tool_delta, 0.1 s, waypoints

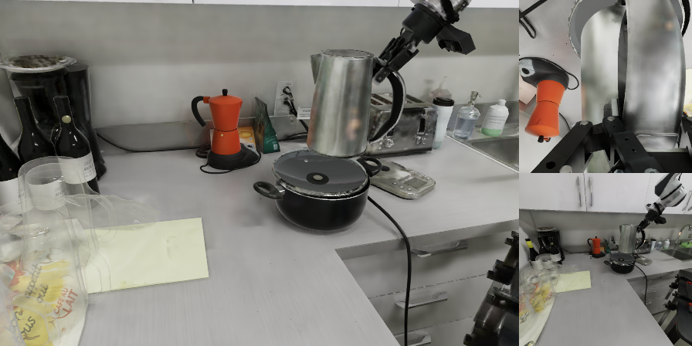R 268 165 798, -57 82 3, -9 -2 -100, 43. Camera 515, 1 46 89, 100 -2 0

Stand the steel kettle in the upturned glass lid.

R492512523503500503459
